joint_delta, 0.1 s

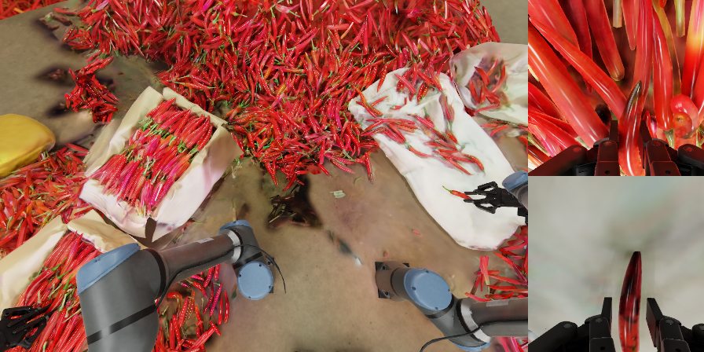R joints -135 -113 -109 -63 120 60, 352 -626 45, 18 51 -84, -94 33 0, 32. L joints 27 -123 -58 -116 78 -25, -104 899 242, 39 -28 -88, 58 81 0, 18. Camera 98 248 1024, 31 2 -95, 4 -100 -1

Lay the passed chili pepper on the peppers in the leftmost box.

R500500500500500500484 L500500500500500500513
